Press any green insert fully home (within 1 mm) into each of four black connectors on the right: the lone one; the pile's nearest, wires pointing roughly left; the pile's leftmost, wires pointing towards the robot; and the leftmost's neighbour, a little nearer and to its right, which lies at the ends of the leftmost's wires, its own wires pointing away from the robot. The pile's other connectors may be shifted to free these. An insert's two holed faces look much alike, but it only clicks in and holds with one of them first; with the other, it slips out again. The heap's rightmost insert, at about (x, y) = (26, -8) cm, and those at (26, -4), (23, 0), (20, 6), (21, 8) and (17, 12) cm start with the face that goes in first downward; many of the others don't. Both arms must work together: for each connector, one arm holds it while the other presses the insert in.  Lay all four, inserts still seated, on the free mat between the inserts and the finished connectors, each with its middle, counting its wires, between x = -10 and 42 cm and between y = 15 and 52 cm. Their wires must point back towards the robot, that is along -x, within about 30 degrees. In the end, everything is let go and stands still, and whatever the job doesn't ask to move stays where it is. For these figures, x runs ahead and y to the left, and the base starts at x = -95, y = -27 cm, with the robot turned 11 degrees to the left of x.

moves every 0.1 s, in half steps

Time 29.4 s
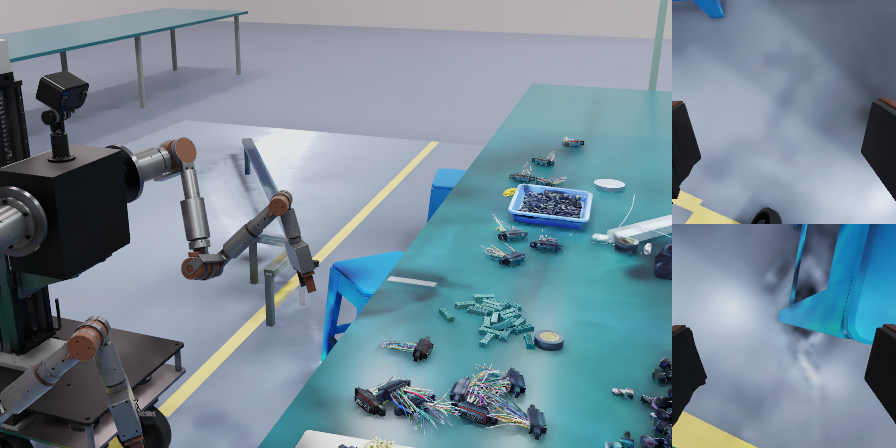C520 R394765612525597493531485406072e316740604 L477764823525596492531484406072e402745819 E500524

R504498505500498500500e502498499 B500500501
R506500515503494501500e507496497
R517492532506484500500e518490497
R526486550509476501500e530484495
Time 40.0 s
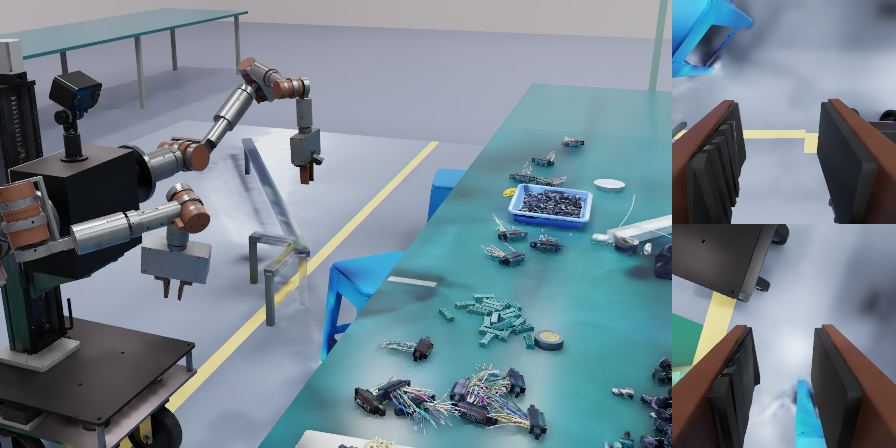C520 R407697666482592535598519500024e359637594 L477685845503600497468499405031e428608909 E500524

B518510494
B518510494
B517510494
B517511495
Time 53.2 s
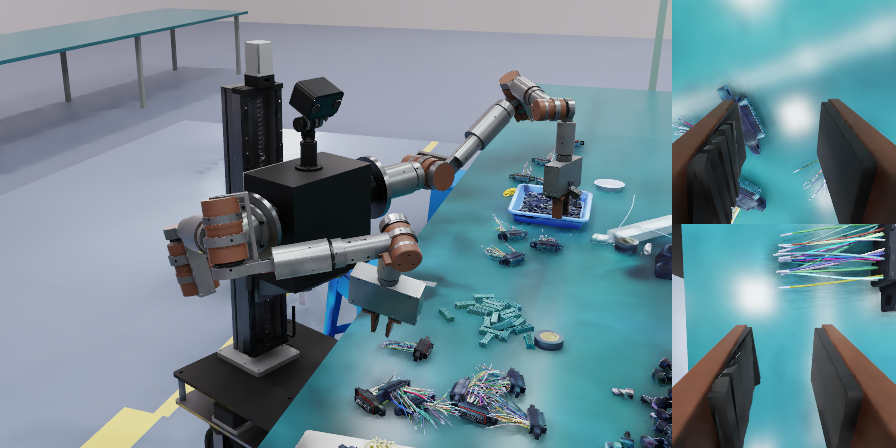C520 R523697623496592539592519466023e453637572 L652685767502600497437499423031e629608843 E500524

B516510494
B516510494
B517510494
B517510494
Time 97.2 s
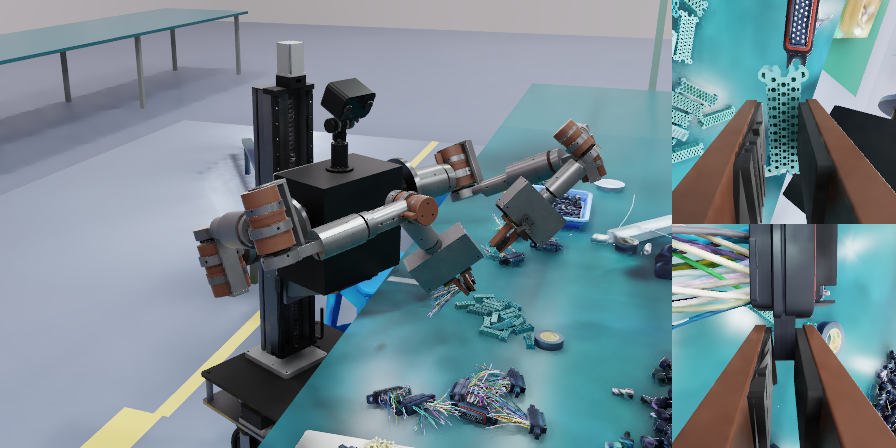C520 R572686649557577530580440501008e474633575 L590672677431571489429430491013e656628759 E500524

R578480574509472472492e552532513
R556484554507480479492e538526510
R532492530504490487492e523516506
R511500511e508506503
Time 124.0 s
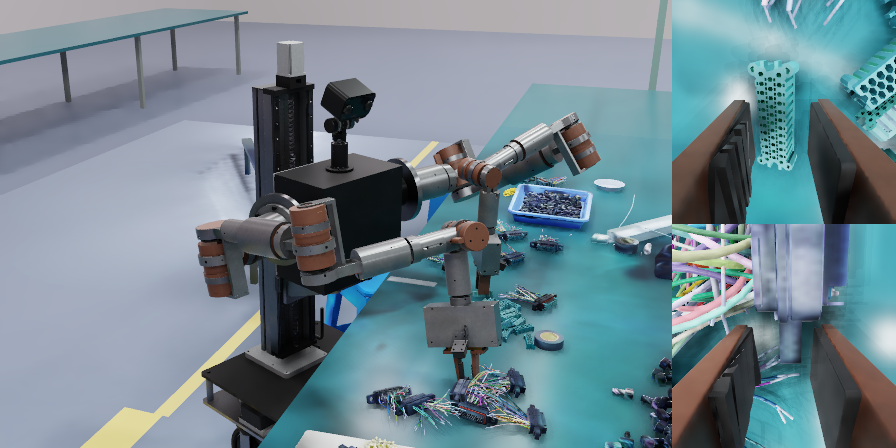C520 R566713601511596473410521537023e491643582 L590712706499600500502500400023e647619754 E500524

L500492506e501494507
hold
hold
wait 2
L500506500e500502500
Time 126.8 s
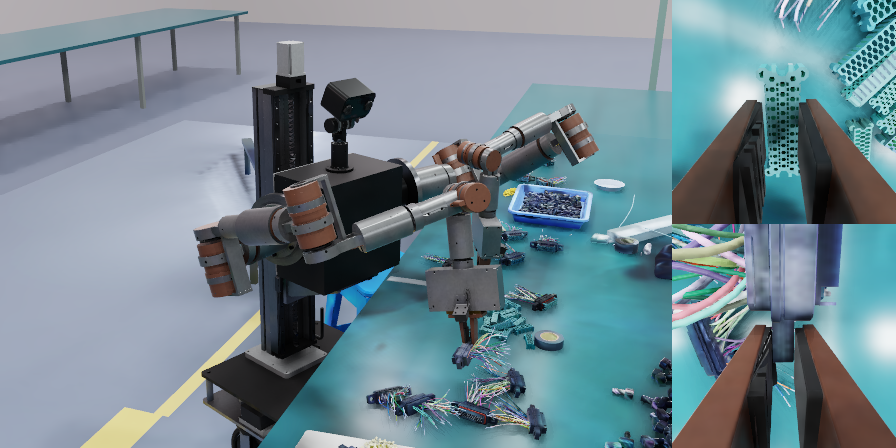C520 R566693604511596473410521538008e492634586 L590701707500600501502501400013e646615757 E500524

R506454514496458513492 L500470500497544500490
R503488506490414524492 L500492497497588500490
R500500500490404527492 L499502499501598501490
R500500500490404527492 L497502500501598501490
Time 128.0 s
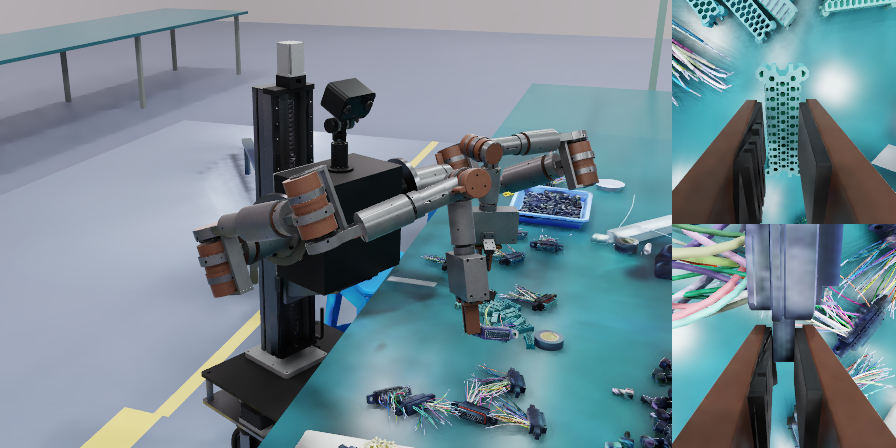C520 R567688605511596473520471406008e492631589 L590698707500600500400500495013e652630752 E500524

R500500500494448514493
R500500500500492503493
hold
hold
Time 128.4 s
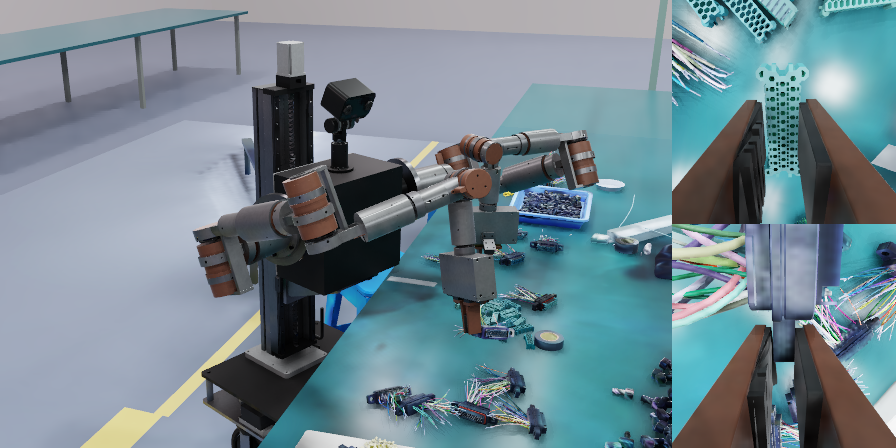C520 R567688605511596473533471410008e492631589 L590698707500600500400500495013e652630752 E500524

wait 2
L499498499504500504490e500498500
L492494494510498516490e503498506
L482484484514498531490e507496513
L475470466512496547490e511494520
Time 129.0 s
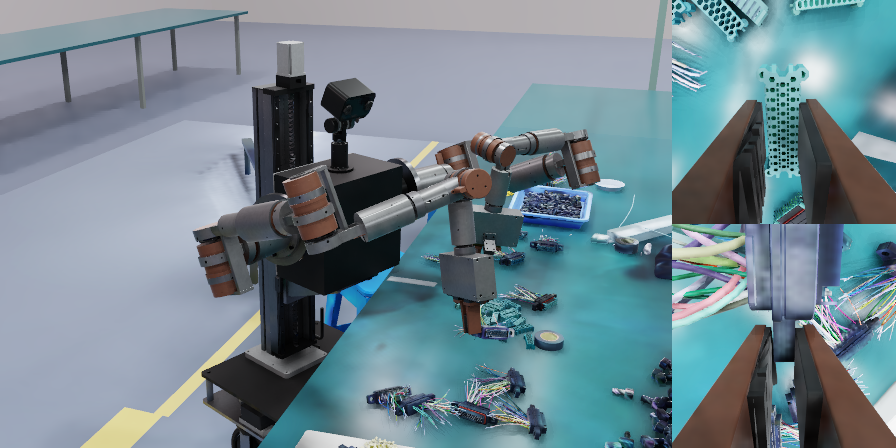C520 R567688605511596473533471410008e492631589 L586696705482598507402482494013e653629753 E500524

L476452445507490558490e514494523
L484432424498488561490e513494524
L499420408487486558490e511494523
L515418404480484551490e513496521
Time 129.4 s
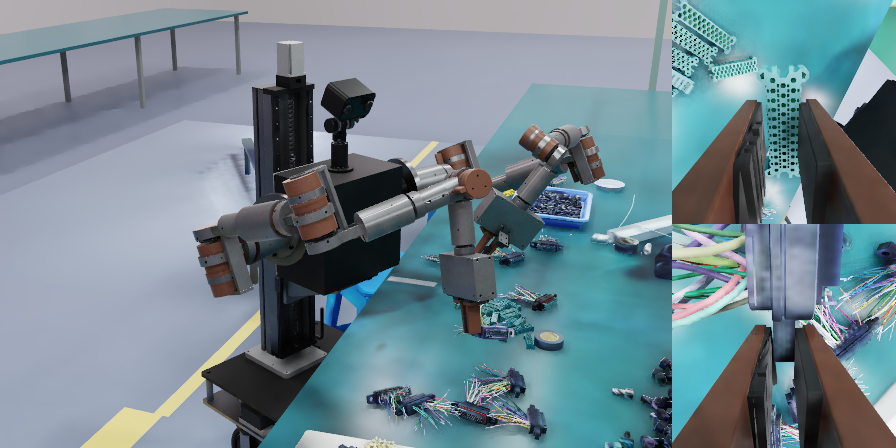C520 R567688605511596473533471410008e492631589 L584681688442581500419442489013e656628758 E500524

L523428418480484539490e510496518
L520454449486488523490e506498511
L510484482494496508490e503500506
L503496497
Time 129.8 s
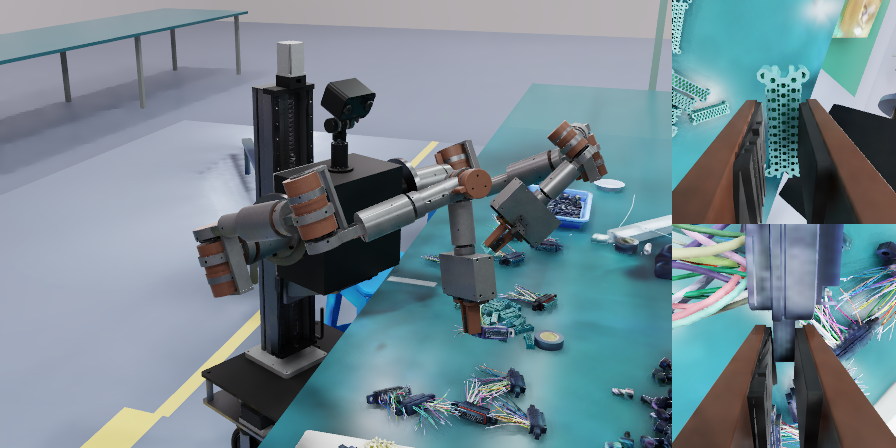C520 R567688605511596473533471410008e492631589 L587673679431571489430430489013e657628760 E500524

hold
hold
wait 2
R504502504499494499492e499500499
R517506514500482494492e496502496
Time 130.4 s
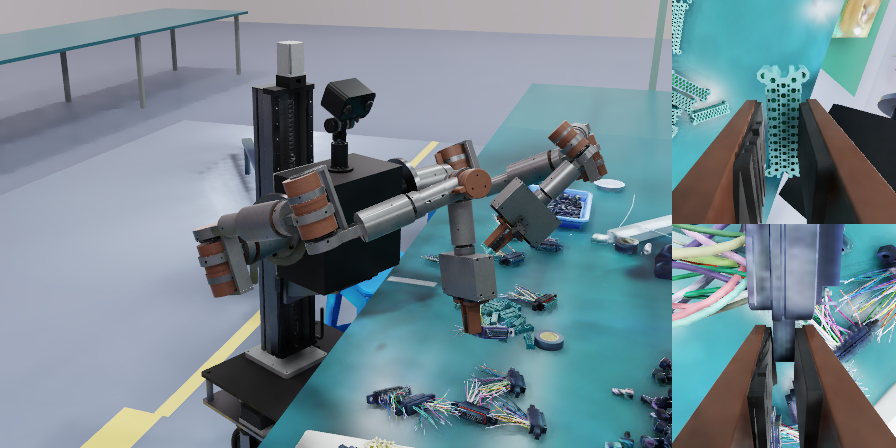C520 R568689606513595473536470412008e492631588 L587673679431571489430430489013e657628760 E500524

R531510529503466489492e494506491
R542512546503452486492e492510489
R548510563502442482492e492512486
R548506580500432477492e490514484
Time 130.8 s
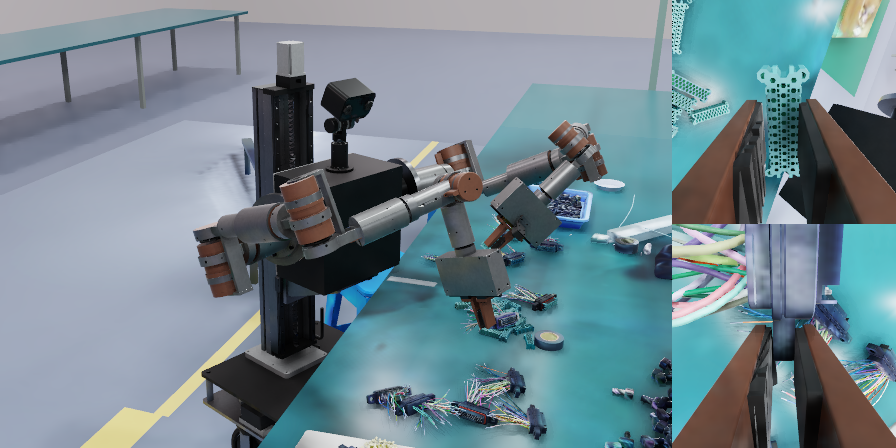C520 R578690618534593483563464431008e491632586 L587673679431571489430430489013e657628760 E500524

R543502592500426475492e486514483
R539494602499424470492e486514483
R526488609496426467492e486516483
R513482610496430467493e487516484
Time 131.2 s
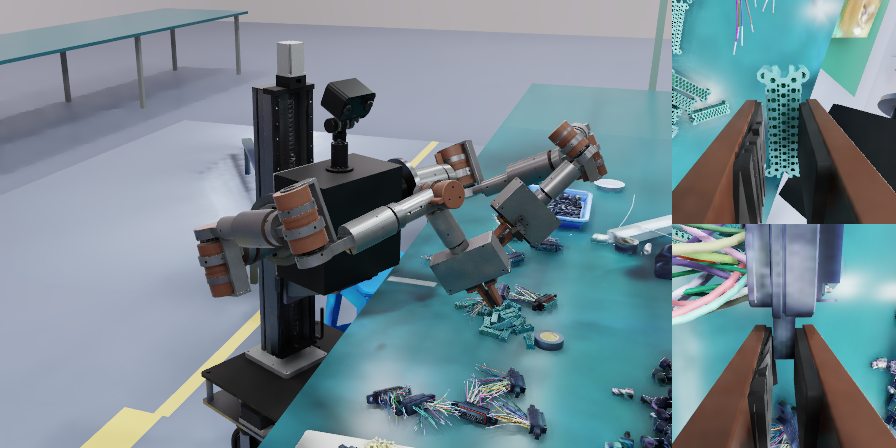C520 R585688641557582508581446475008e488635583 L587673679431571489430430489013e657628760 E500524

R503476606496436467493e487514484
R494474596495446469493e487512487
R488476579496456473493e489510489
R487482558499468479493e490508490
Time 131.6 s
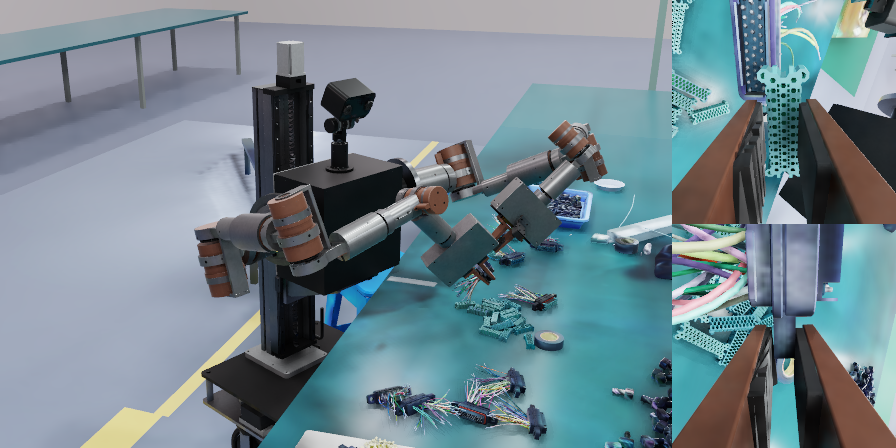C520 R584683659566570528572431505008e486637580 L587673679431571489430430489013e657628760 E500524

R490488532499482487493e494506494
R496496513499492496492e499502499
hold
hold
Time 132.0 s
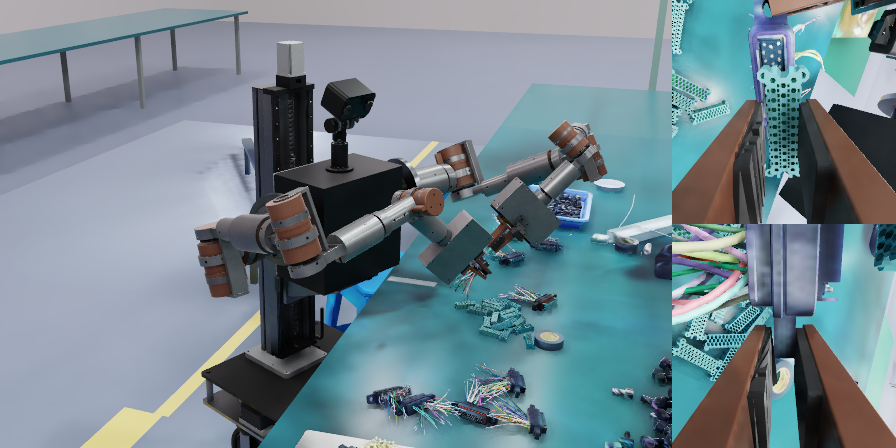C520 R583682663567567533567427511008e485638579 L587673679431571489430430489013e657628760 E500524

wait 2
L497508494501498499490e497500494
L496520484504496499490e492502486
L494522483504496499490e492504483
L497512491e494502491
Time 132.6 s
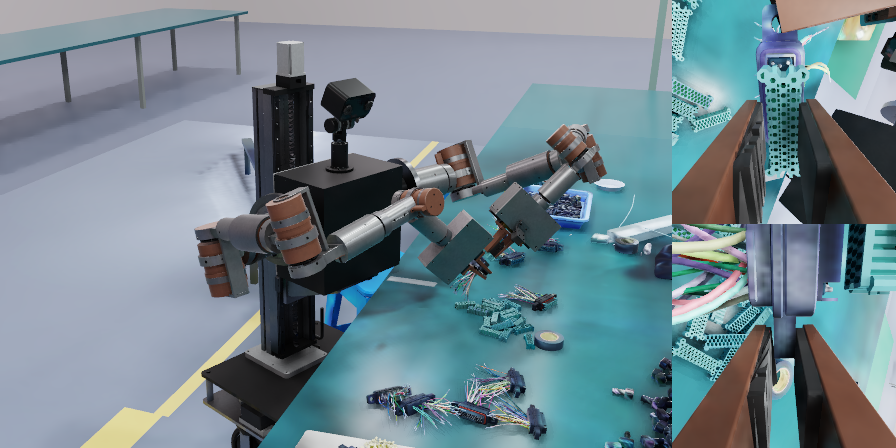C520 R583682663567567533567427511008e485638579 L587675676431572489429431487013e656628759 E500524

L499504499
hold
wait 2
L493508499e500502497
L480524497e499506493
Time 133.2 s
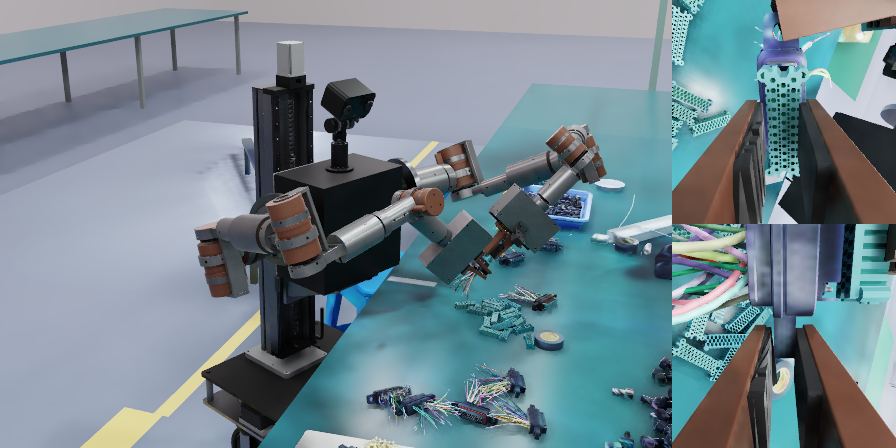C520 R583682663567567533567427512008e485638579 L586676675431572488429430487013e656628758 E500524

L477528500e499508493
L489516503e500504497
L499504501
hold
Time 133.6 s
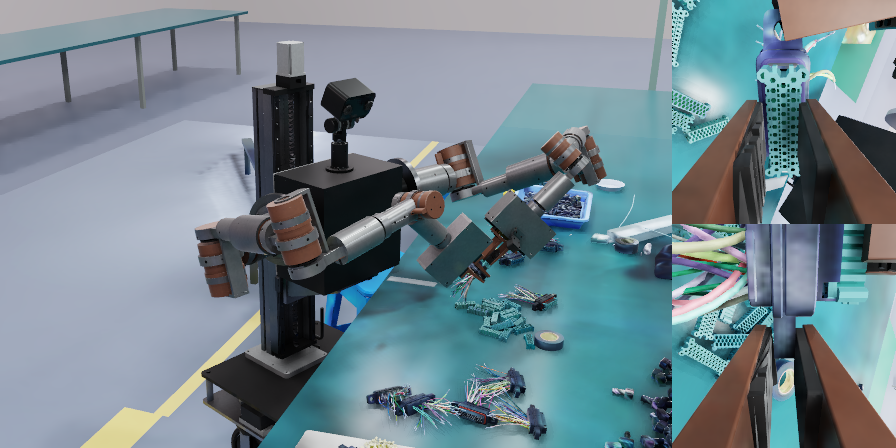C520 R582684663565568533568428513008e485639579 L584679675432572488429431486013e656629758 E500524

hold
hold
L497502500e499500499
L499504499e500502497
L500504500e501502499
Le500502500
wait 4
L500502500500500500514
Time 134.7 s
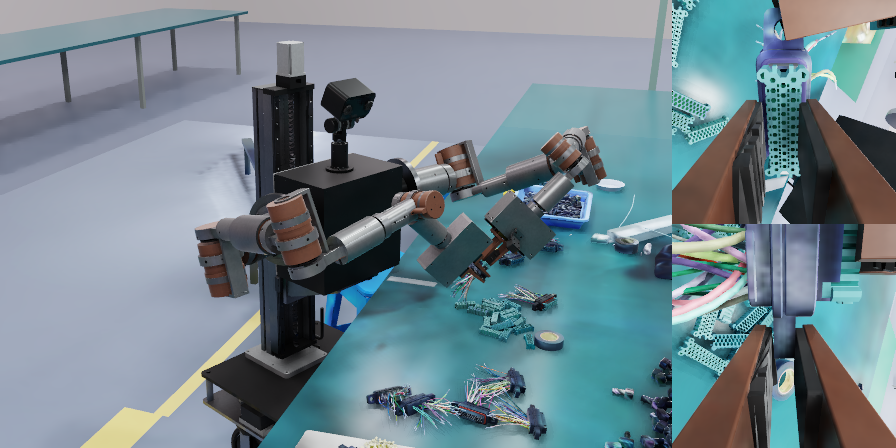C520 R582684663566568533568428513008e485639579 L584680675432572488429431486016e656629757 E500524

L500502500500500500513
L500500500500500500506
hold
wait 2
L514482503500500503500
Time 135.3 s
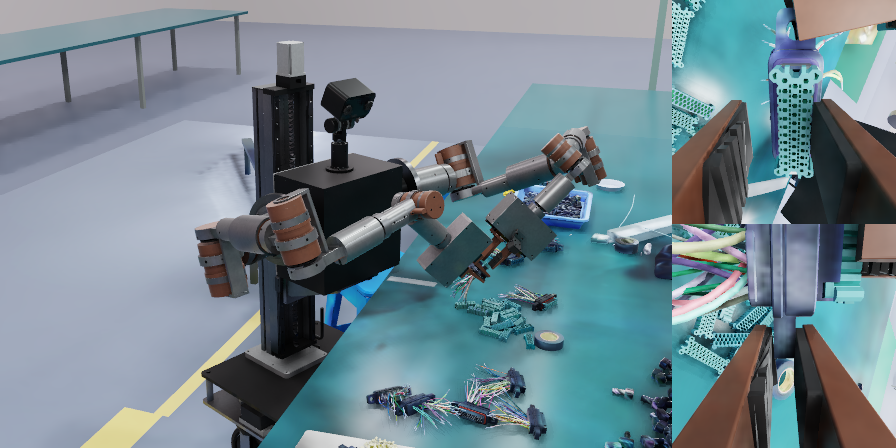C520 R582684663566568533568428513008e485639579 L585680675432572488429431485025e656629757 E500524

L531462506501500507500
L521474502e514518506
L506492497e510518501
hold
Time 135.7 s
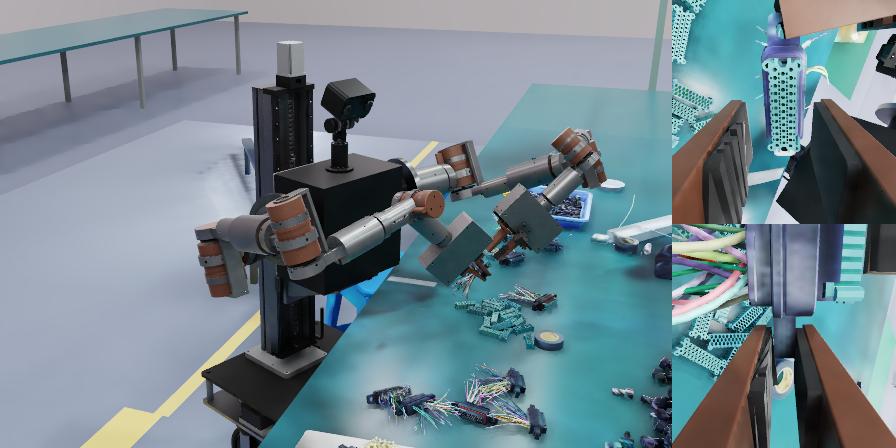C520 R583683663566567533568427511008e485638579 L588675676430570488431429486025e658631758 E500524

hold
hold
hold
L500502500500498500474
L500500500500498500474
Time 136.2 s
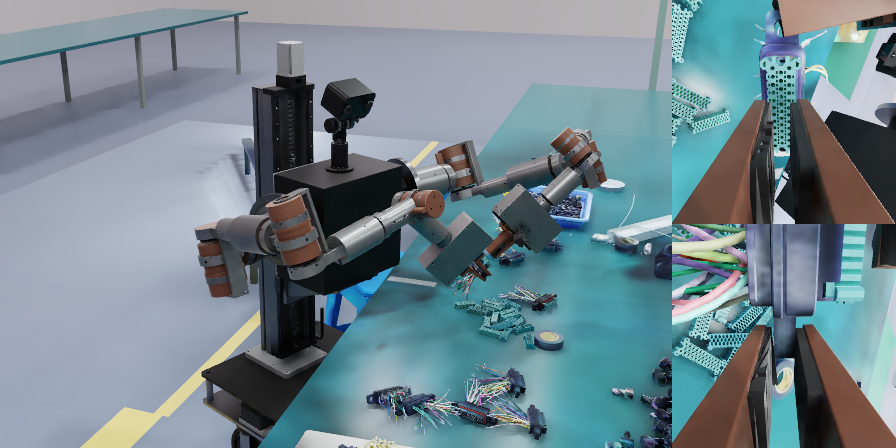C520 R583683663566567533568427511008e485638579 L587675676430570489431429486003e658631758 E500524

L501500501500500500493
hold
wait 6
L490510499e499502496
L472528497e497506491
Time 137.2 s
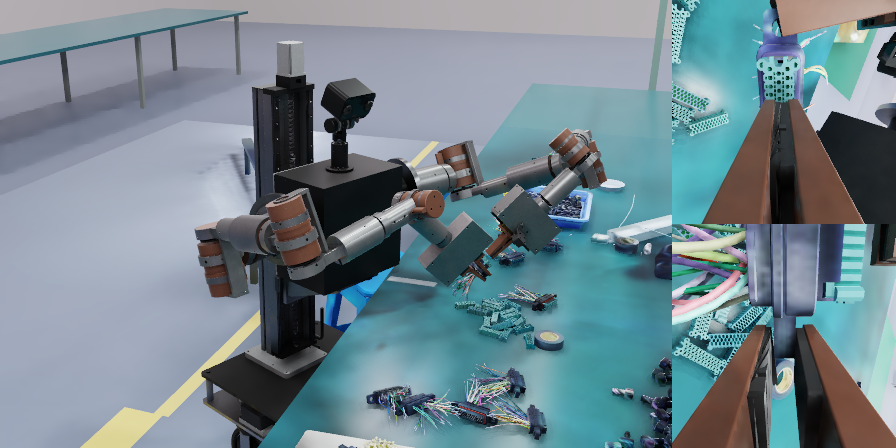C520 R583683663566567533568427511008e485638579 L586677676429570488432428486000e658631758 E500524

L469532497e496508490
L484516501e499504496
L496504501
hold
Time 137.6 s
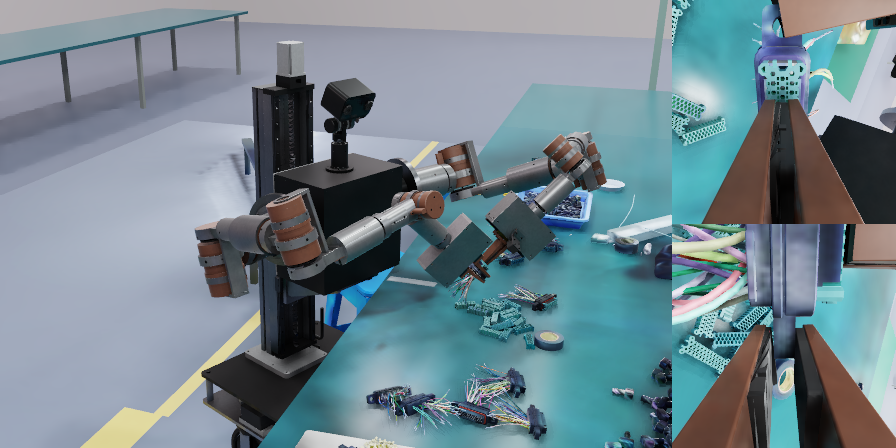C520 R582684663566568533568428513008e485639579 L584679675430570488431429486000e657631758 E500524

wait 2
L532476521503498486523
L566452542506494472523
L579438546506492469510
L580436544506492469500e494460534
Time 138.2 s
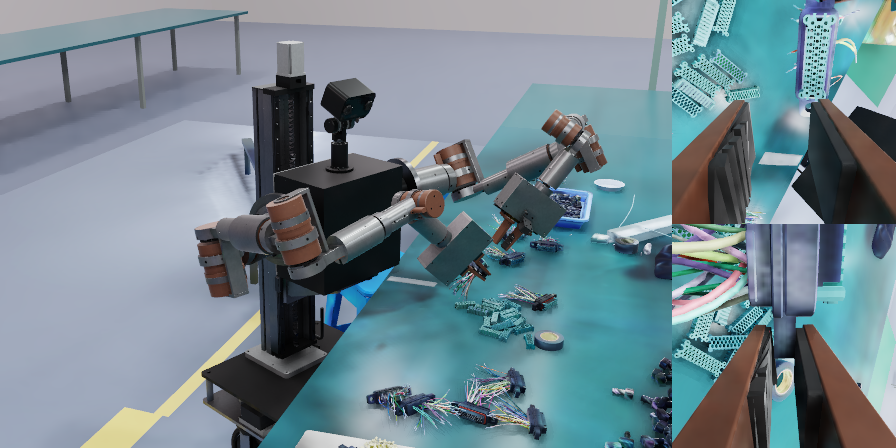C520 R583683663566567533568427511008e485638579 L596671684444583491420444479023e656622764 E500524

L579436543506494469500e493466527
L576438543506494469500
L577438544506492469500
L577436544506492469500
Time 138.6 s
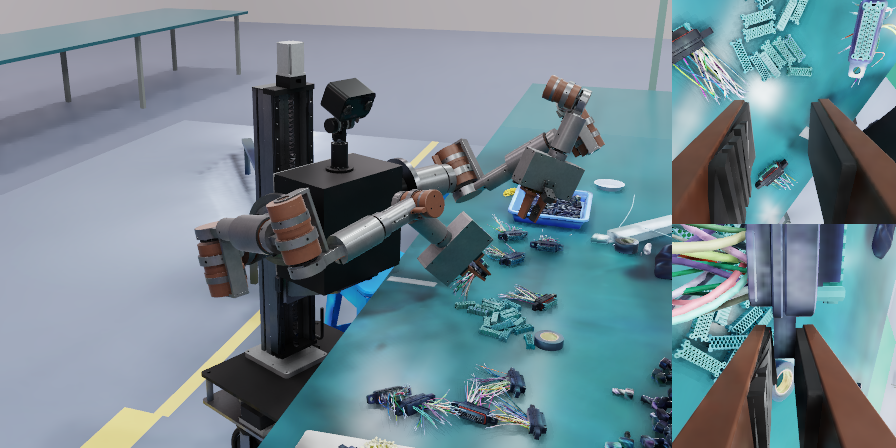C520 R583683663566567533568427511008e485638579 L613658694466594493410465473023e653613770 E500524

L577436544507494468500
L577438544507494468500
L544464524503496483500
L510490504
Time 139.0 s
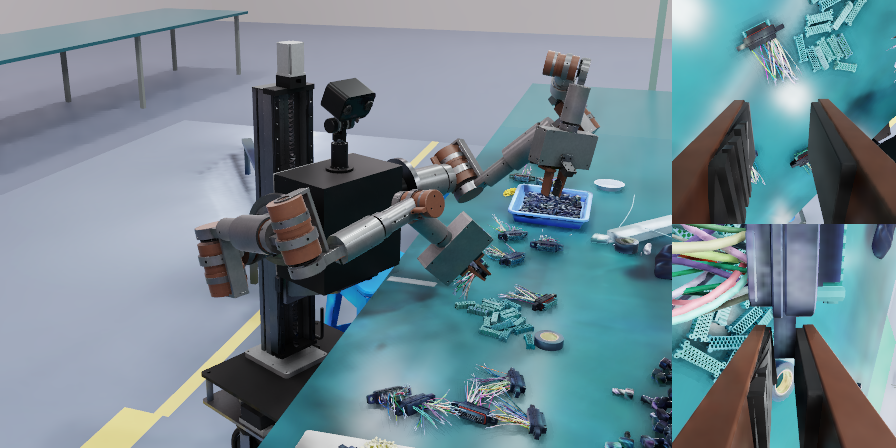C520 R583683663566567534568427511008e485638579 L625648701482598495407481468023e648606774 E500524

hold
hold
R500504506503502503492e504498504
R501510518504506510492e520498514
R503518537508510517492e538496530
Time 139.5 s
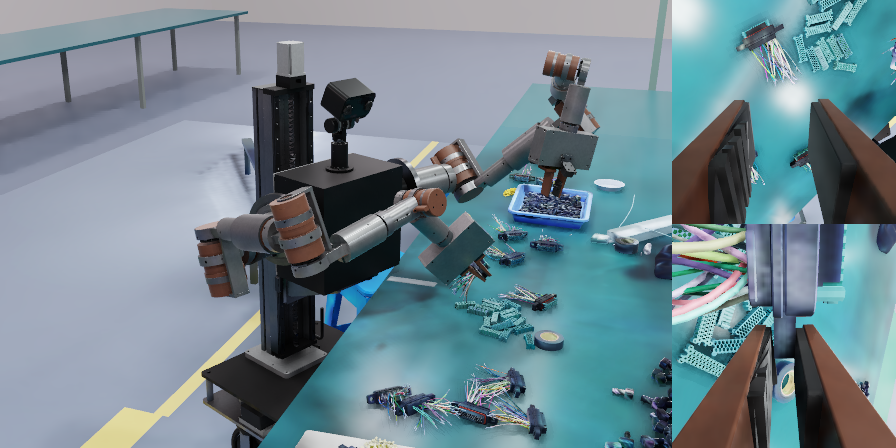C520 R583684665564569533572430507008e488638582 L625648701482598495407481468023e648606774 E500524

R500524559513514524492e553494546
R494532576514518534492e567494560
R488536590512522538492e574494575
R480540602512526541492e576494585
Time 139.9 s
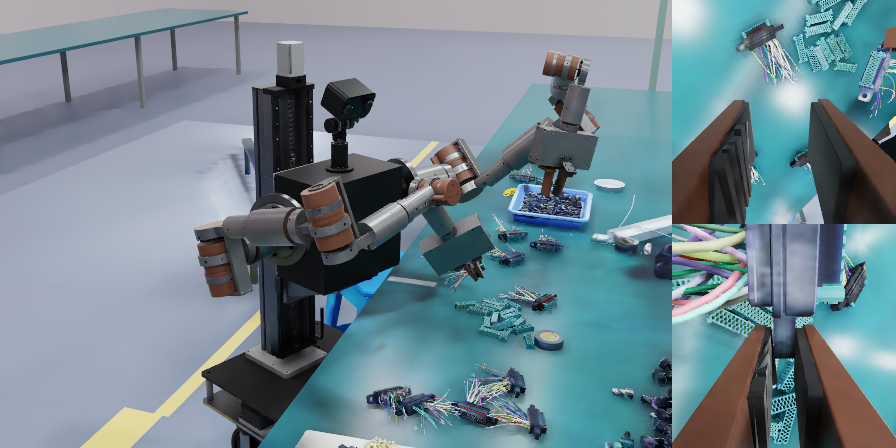C520 R581691681550581531587452487008e501637595 L625648701482598495407481468023e648606774 E500524

R470542609511528542492e573498594
R458542609507528541492e569500601
R451540607504528541492e562502605
R446538601500528540492e553504608
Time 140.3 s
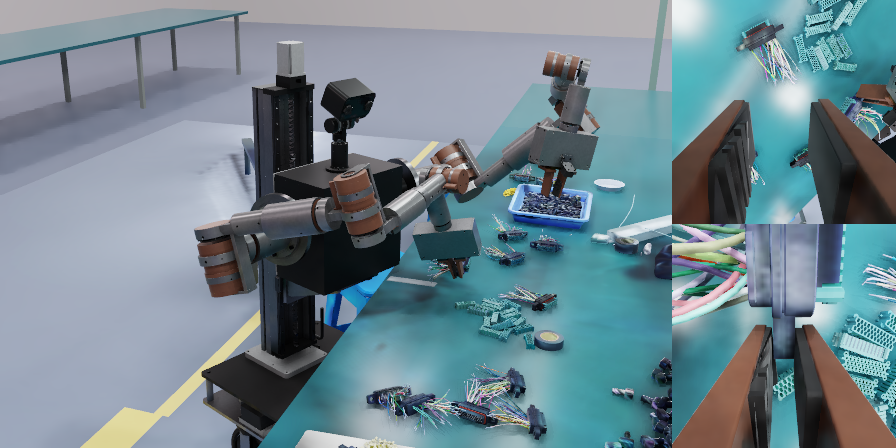C520 R574699700532591527592478467008e514637613 L625648701482598495407481468023e648606774 E500524

R441534592496528535493e543506604
R441528580494524531492e533506594
R447524566494520525492e524506578
R460518548494514517492e515506558
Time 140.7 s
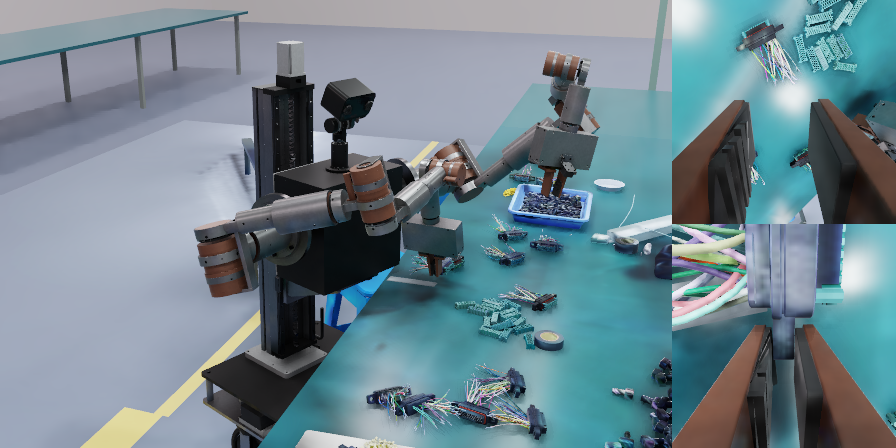C520 R562705716514597519586498450008e521638632 L625648701482598495407481468023e648606774 E500524

R477510528497508508492e508504534
R491504511e503502511
hold
hold
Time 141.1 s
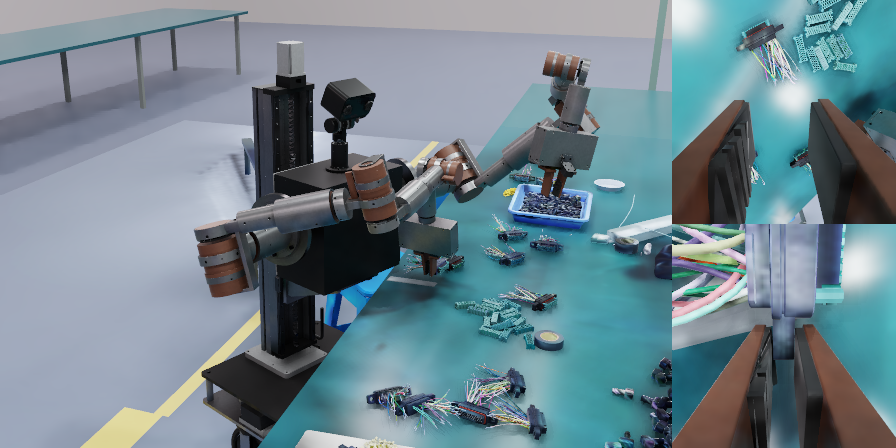C520 R559706720511598517585500447008e522639636 L625648701482598495407481468023e648606774 E500524

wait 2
R500518500e503510500
R501552499e507526496
R500558500e509530497
R497530500e504518499
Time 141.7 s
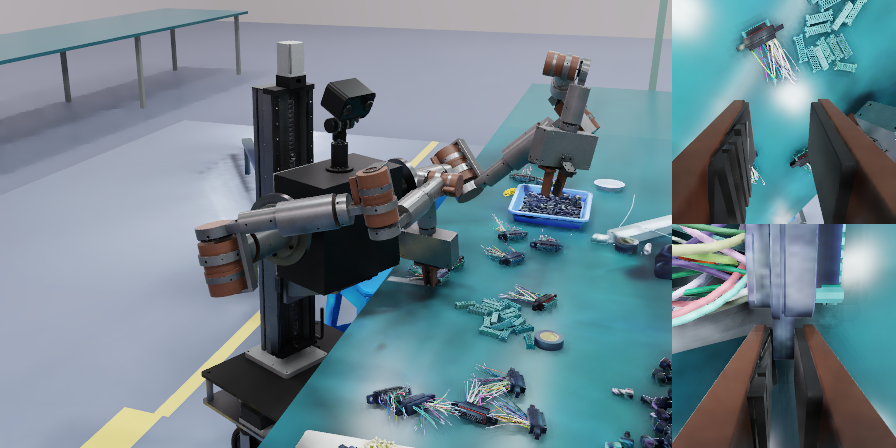C520 R559713720511598517584500446008e523642636 L625648701482598495407481468023e648606774 E500524

R499508499
R497514506e503510503
R497504503
hold
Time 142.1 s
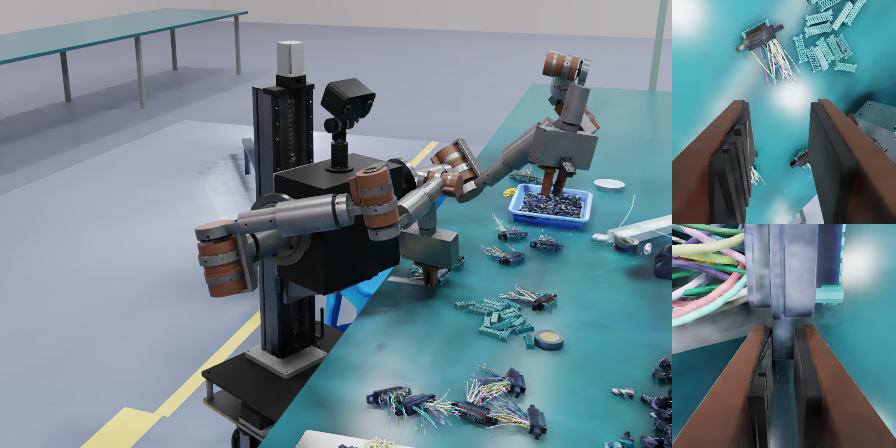C520 R560714720511598517584500446008e523642635 L625648701482598495407481468023e648606774 E500524

hold
R499502501500498500516
R500502500500498500516
R500502500500500500507
hold
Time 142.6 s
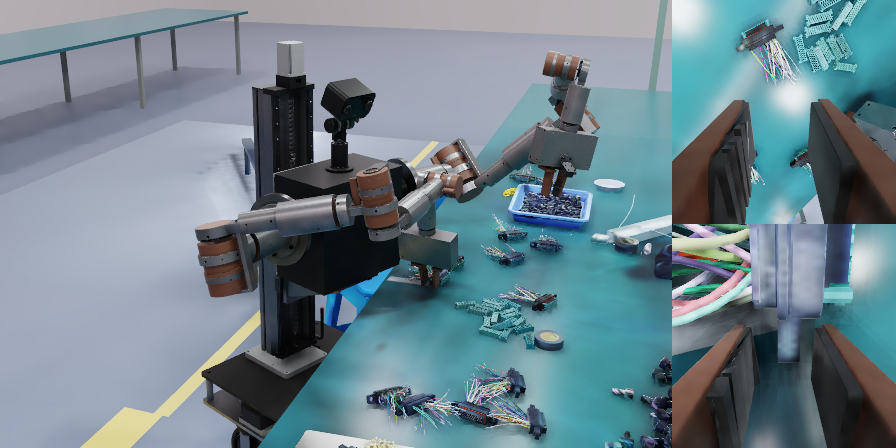C520 R559714720511598517585500447024e523642636 L625648701482598495407481468023e648606774 E500524

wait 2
R496474496
R494446491
R499434493
R500434497
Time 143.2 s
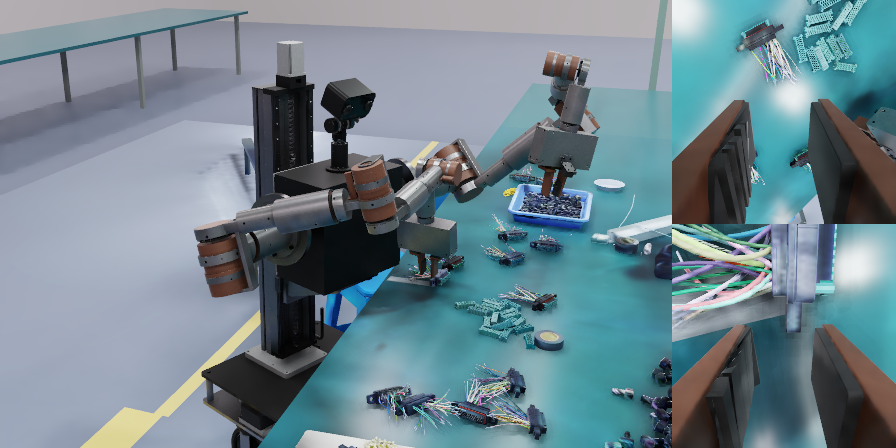C520 R558705719510598517585500447024e522638635 L625648701482598495407481468023e648606774 E500524

R501462499496464493500
R501490499493428487500
R500500500492418486500
R499500501492418486500
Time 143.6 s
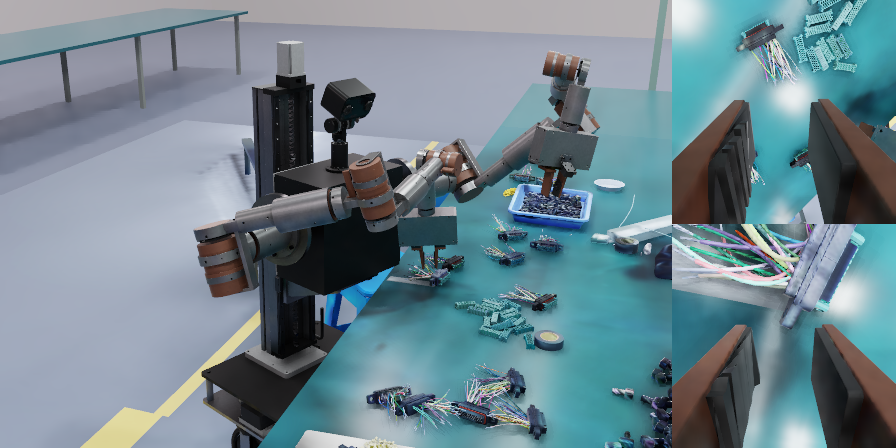C520 R558701719511598517599490496024e522637635 L625648701482598495407481468023e648606774 E500524

R500500500492420486500
R500500500492418486500
R499500501496454493500
R499502501499492499500
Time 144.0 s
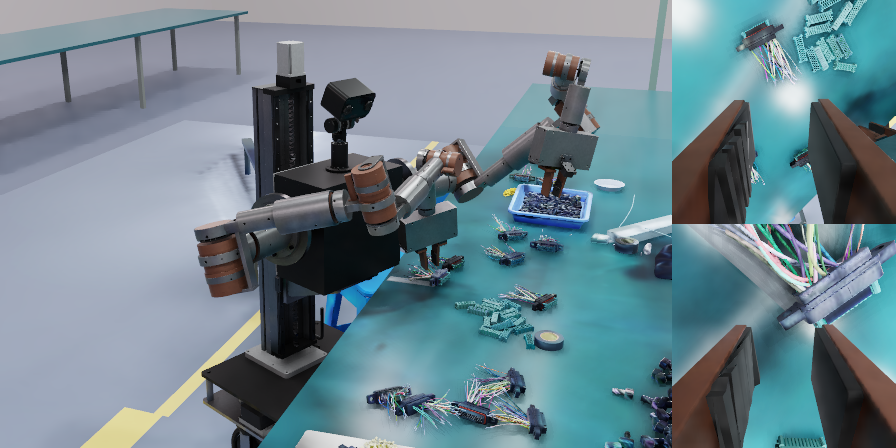C520 R558701719511598517590483539024e522639635 L625648701482598495407481468023e648606774 E500524

R500502500
hold
R516492493501502499500e500502494
R554474472504506493500e499506484
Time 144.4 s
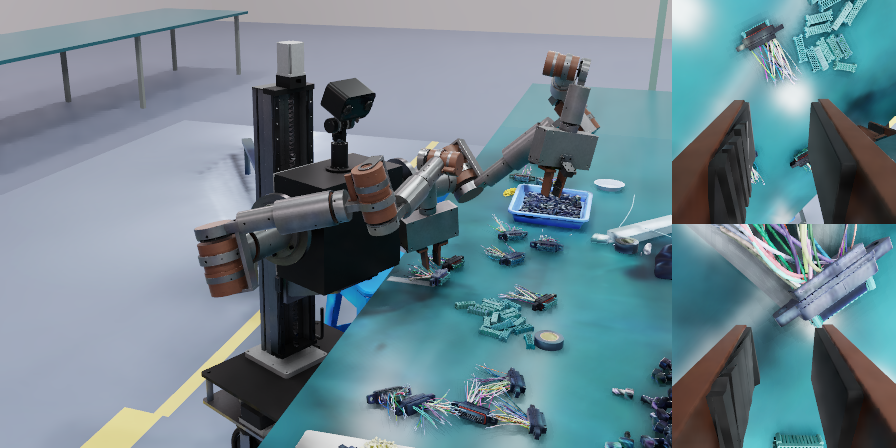C520 R559700718511598517590483539024e522639635 L625648701482598495407481468023e648606774 E500524

R599452438506510486500e497512469
R635436395506516483500e495516455
R652432344504524482500e492520443
R648438289503532486500e488526433
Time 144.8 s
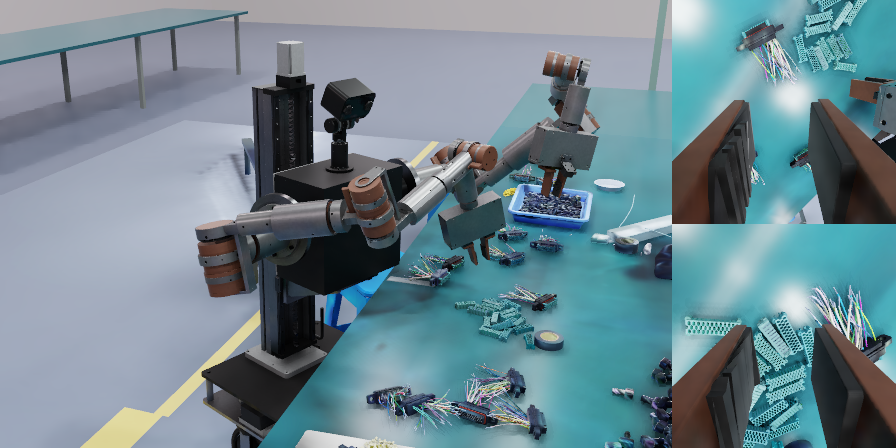C520 R590686691527595517591469526024e521642625 L625648701482598495407481468023e648606774 E500524

R623460243501536493500e483528429
R584490215501536501500e479530425
R534520205501536513500e476530428
R486550218504534521500e474530433
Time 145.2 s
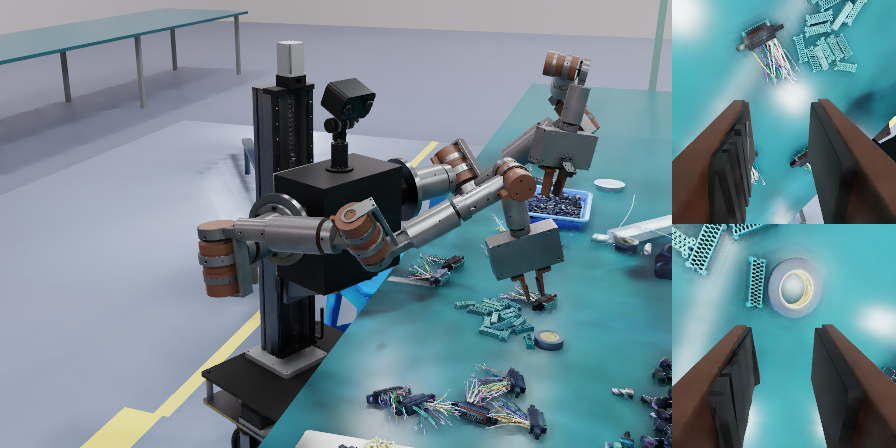C520 R604685631527596510596473503024e517648611 L625648701482598495407481468023e648606774 E500524

R448568251508528526500e472528438
R422578296511522528500e473524445
R416574347513518527500e475520455
R429558396511512520500e480516466
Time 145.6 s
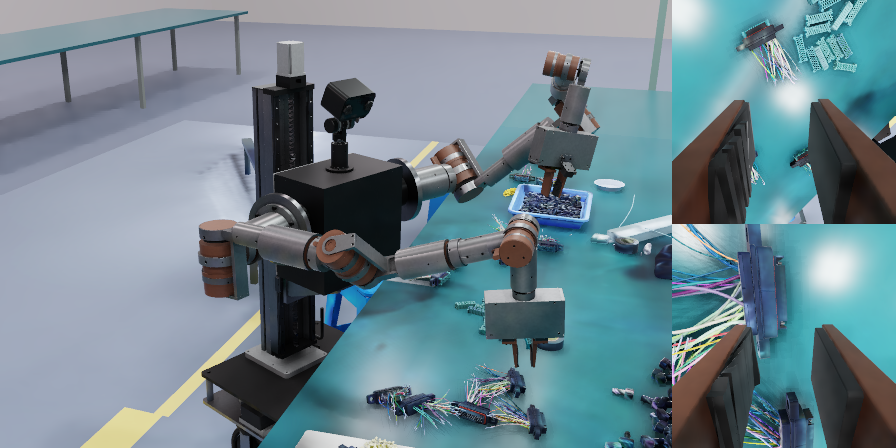C520 R589700591510599514599492486024e512653600 L625648701482598495407481468023e648606774 E500524

R455534443507506510500e486512477
R482512479e493506490
R496502496
hold
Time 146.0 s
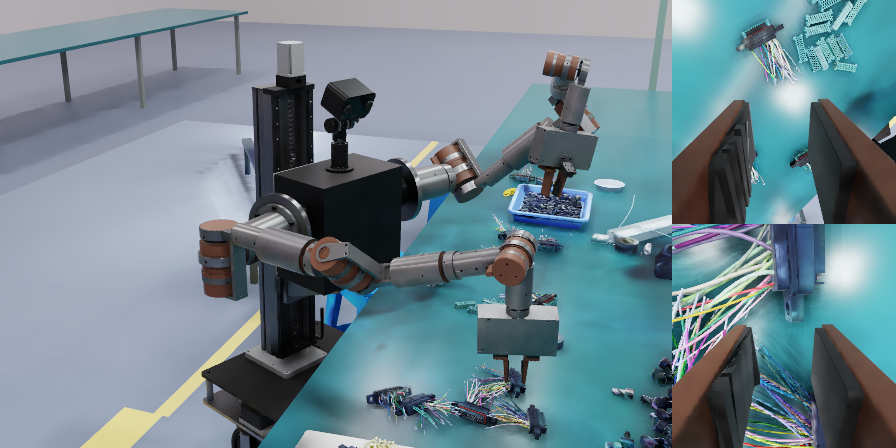C520 R585703586507599515599495484024e510654597 L625648701482598495407481468023e648606774 E500524

hold
hold
R506522503500496500500e507504507
R516562507500486500500e514520514
R514570509501486501500e517526517
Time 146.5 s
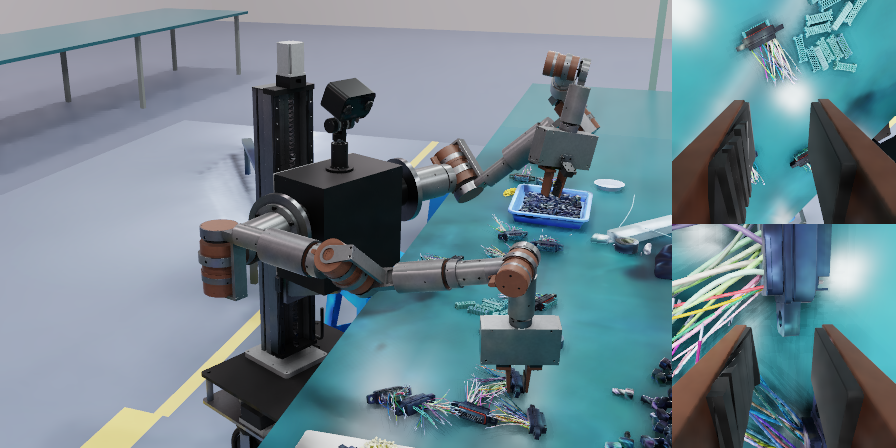C520 R587711587506599516599495491024e511656598 L625648701482598495407481468023e648606774 E500524

R504538507501494501500e510516510
R501508504
hold
hold
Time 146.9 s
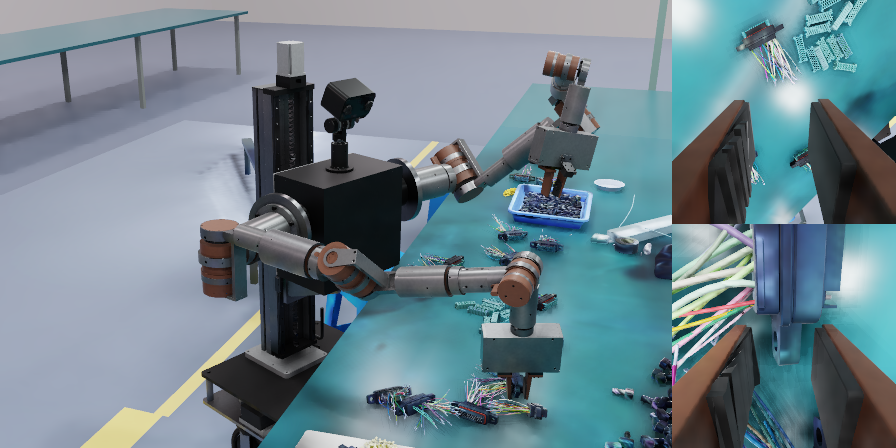C520 R587713588506598517600496492024e512658599 L625648701482598495407481468023e648606773 E500524

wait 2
L494506491501496499500e496498493
L479528465504486499500e482498467
L459556430507476496500e465502436
L443586405511468492500e445508408
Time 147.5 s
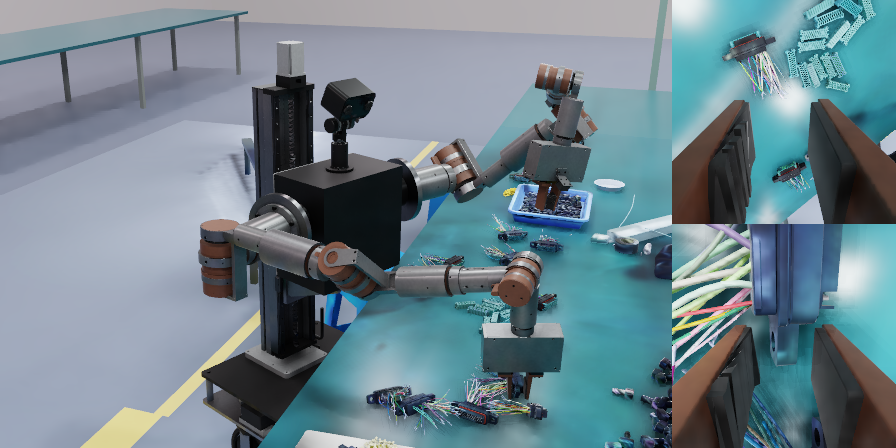C520 R588713588506598517600495493024e512658599 L619656691485599497412485455023e643607765 E500524

L426610391513460490500e429516391
L416630389511458489500e417526385
L410644395509458489500e409536388
L409648407507460487500e405544395
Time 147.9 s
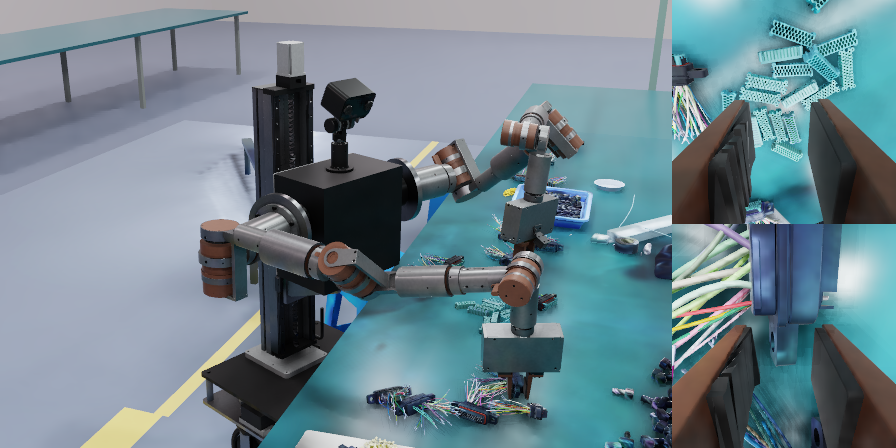C520 R588713588506598517600495493024e512658599 L602684667493600499430495428023e626612742 E500524

L413640423504466487500e407550409
L421622443501474490500e417548427
L438594463500480492500e434538450
L463556480500488494500e459526470
